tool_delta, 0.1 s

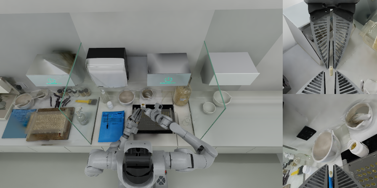R -18 1267 720, -49 56 67, 69 72 -10, 9. L -48 1291 708, 47 -34 81, 69 72 -10, 19. Camera 1421, -2 83 56, 100 3 0

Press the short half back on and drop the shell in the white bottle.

R500500500500500500499 L495489473499501500501
